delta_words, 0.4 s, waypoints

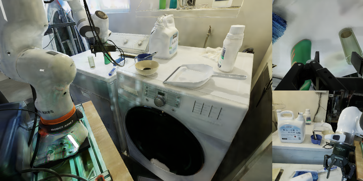R -306 322 1003, -33 81 48, -91 -14 -38, 60. Camera 357, -4 56 83, 100 7 0

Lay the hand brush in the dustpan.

R right 68 up 4 near 25 tipnear 20 cw 23 tipright 5 close 1
